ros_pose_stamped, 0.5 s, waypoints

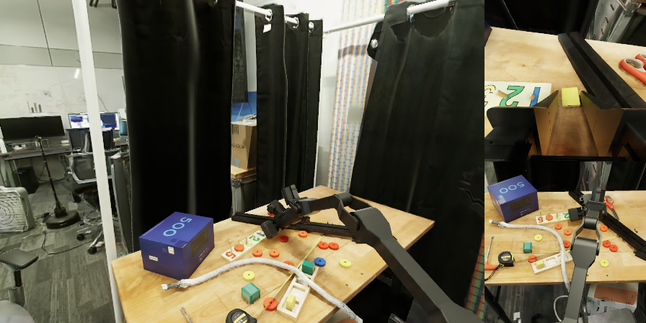R 640 -203 17, 77 7 -63, 9 -100 0, 36. Camera 51 474 541, 71 -65 -25, -68 -73 -3
pose: {position: {x: 0.6399, y: -0.2034, z: 0.0167}, orientation: {x: -0.902, y: -0.039, z: -0.429, w: 0.018}}
gripper: {position: 0.0358}

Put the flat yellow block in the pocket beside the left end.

pose: {position: {x: 0.6396, y: -0.2036, z: 0.0166}, orientation: {x: -0.903, y: -0.039, z: -0.427, w: 0.017}}
gripper: {position: 0.0174}
